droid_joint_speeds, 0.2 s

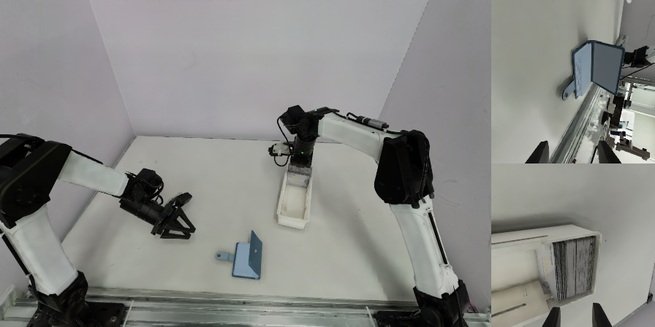R joints 32 133 122 -61 18 -48, 475 -169 118, 41 -10 -90, 88 -21 43, 23. L joints -17 100 43 -26 63 -8, 209 181 70, -22 -86 -46, -11 -45 89, 39. Camera -183 19 664, 76 0 -65, 2 -100 2

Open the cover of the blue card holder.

[0.00, 0.00, 0.00, 0.00, 0.00, 0.00, 0.75, -0.59, -0.31, -0.59, 1.57, -0.35, -1.50, 0.47]
